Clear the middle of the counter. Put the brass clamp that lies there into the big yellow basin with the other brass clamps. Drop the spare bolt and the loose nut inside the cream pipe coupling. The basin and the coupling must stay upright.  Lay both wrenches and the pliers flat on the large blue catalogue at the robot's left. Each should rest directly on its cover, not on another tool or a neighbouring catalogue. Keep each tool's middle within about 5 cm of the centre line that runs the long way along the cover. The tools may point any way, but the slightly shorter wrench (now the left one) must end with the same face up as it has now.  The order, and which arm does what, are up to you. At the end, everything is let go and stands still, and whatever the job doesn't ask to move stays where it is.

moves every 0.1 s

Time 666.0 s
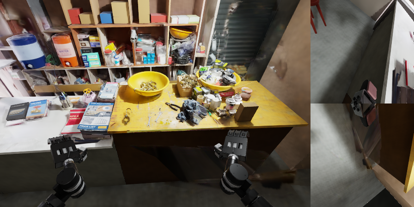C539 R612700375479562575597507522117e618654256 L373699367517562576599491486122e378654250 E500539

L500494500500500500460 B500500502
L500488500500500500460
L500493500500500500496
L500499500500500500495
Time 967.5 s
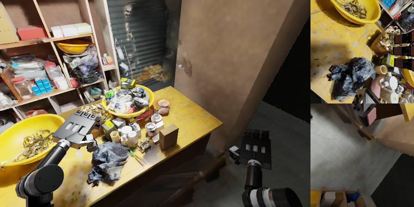C539 R615672353480562576598506521117e603658226 L421650364571560538556485419088e432646235 E500539

L497500487
L497501487
L498501490
L498500490
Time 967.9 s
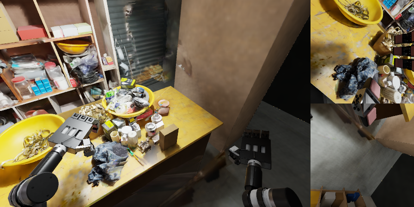C539 R615672353480562576598506521117e603658226 L420650358571560538556485419088e432647230 E500539

L497500488
L496501487
L496500487
L497500487501500501500
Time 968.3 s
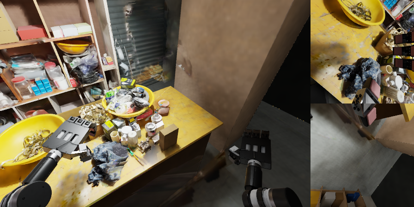C539 R615672353480562576598506521117e603658226 L419650353570560538556486419088e430648225 E500539

L497501487
L497501487
L498500490
L498501490
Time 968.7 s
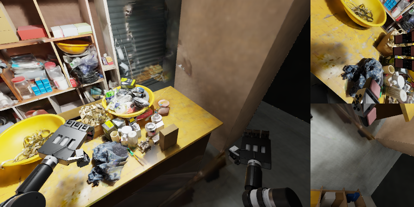C539 R615672353480562576598506521117e603658226 L418650348570560538556486418088e429648219 E500539

L497501488
L496500487
L497500487
L497501487
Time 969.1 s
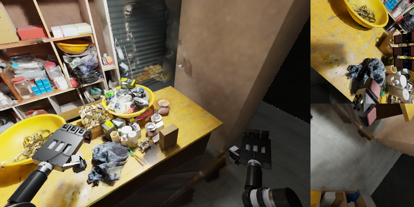C539 R615672353480562576598506521117e603658226 L416651342570560538556486418088e427648213 E500539

L496501487
L497500488
L498500490
L498500491500499500500
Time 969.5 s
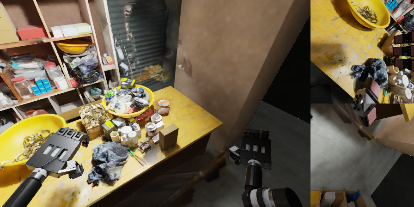C539 R615672353480562576598506521117e603658226 L415651337570560538557486419088e425647207 E500539

L498500491
L498501492
L498501493
L498500493
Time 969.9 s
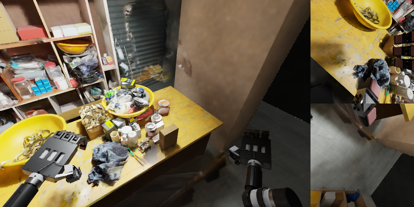C539 R615672353480562576598506521117e603658226 L414651333570560539557486419088e424646203 E500539

L499500494
L499500495
L499500495
L498500496
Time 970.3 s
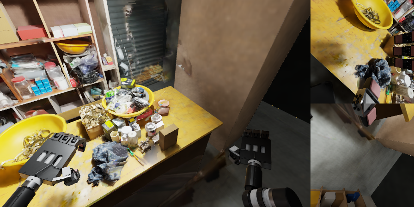C539 R615672353480562576598506521117e603658226 L413651331570560539557486419088e418648199 E500539

L499500496
L499500496
L499500497
L499500498
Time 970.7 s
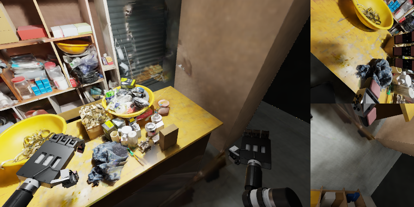C539 R615672353480562576598506521117e603658226 L413651329570560539557486419088e412649197 E500539

L500500498
L500500497
L500500497
L500499498
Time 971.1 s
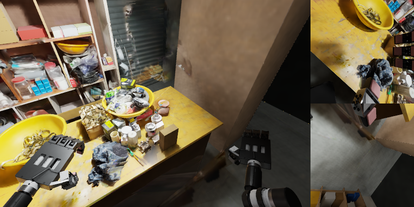C539 R615673353480562576598506521117e603658226 L413652328570560539557486419088e411649195 E500539

L499500498
L499499498
L500499498
L500500498
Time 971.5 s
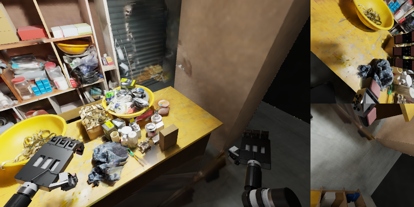C539 R615673353480562576598506521117e603658226 L412652327570560539557486419088e410648194 E500539

L500500498
L500499498
L500499498
hold
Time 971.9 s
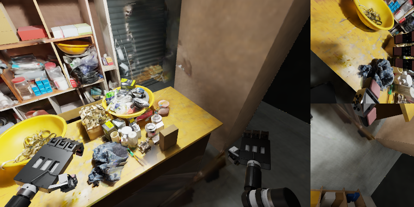C539 R615673353480562576598506521117e603658226 L412653327570560539557486419088e409648193 E500539

hold
hold
hold
hold
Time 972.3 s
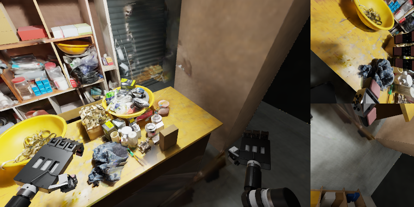C539 R615673353480562576598506521117e603658226 L412653326570560539557486419088e409648193 E500539

hold
hold
hold
hold
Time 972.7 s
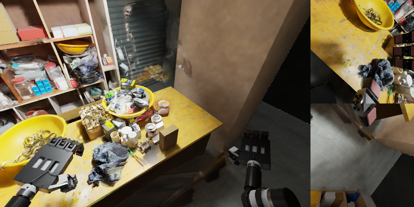C539 R615674353480562576598506521117e603658226 L412653326570560539557486419088e409648193 E500539

hold
hold
hold
hold
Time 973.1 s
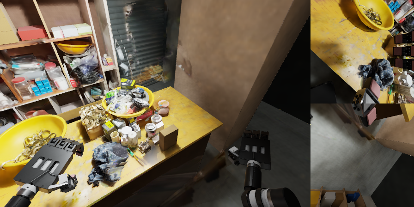C539 R615674353480562576598506521117e603658226 L412653326570560539557486419088e409648193 E500539

done
